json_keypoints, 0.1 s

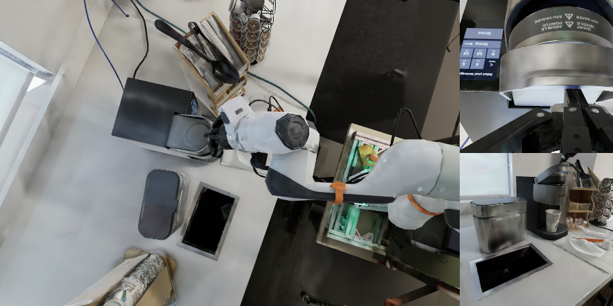R 680 59 390, 56 6 -83, -9 100 0, 0. Camera 579 167 1163, 3 -10 -99, -95 -32 0
{"arm": {"points": [613.2, 52.1, 489.2, 680.8, 48.8, 389.6, 678.9, 68.7, 389.7]}}

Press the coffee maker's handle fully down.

{"arm": {"points": [596.5, 50.9, 476.2, 661.5, 46.8, 374.9, 659.6, 66.7, 374.9]}}
